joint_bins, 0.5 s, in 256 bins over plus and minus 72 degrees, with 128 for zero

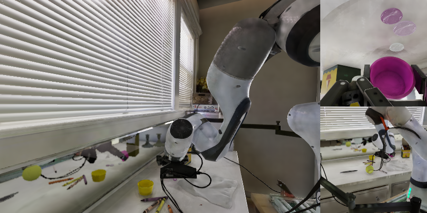R joints 56 44 -69 -138 -47 170 123, 516 -222 34, 19 -74 -65, 97 25 0, 59. Camera 425 517 330, 19 -98 -2, -98 -19 1

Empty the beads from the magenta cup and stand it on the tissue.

80 87 166 131 158 113 72 55
